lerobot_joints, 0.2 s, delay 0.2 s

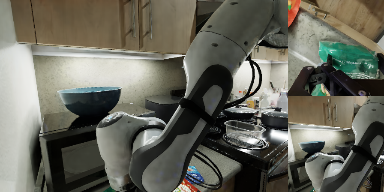R joints 19 32 17 -115 -28 137 32, 476 318 32, 1 -19 -98, -43 89 -18, 76. Camera 167 500 468, 81 -57 -15, -58 -81 -3
{"j1.pos": 19.3, "j2.pos": 32.4, "j3.pos": 17.4, "j4.pos": -114.6, "j5.pos": -27.8, "j6.pos": 137.0, "j7.pos": 32.1, "grip.pos": 86}

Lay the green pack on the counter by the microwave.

{"j1.pos": 19.3, "j2.pos": 32.6, "j3.pos": 17.3, "j4.pos": -114.9, "j5.pos": -28.0, "j6.pos": 137.4, "j7.pos": 32.3, "grip.pos": 100}
